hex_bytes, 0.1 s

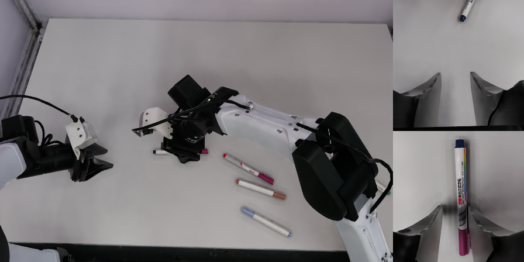R -37 762 333, -52 85 -4, 2 6 100, 31. L -219 721 303, 81 45 38, 43 -1 -90, 33. Camera 780, 0 89 46, 100 0 0

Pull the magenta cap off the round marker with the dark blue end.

7C47FE7D18008C67FAA9883C8118B67727FA842A83
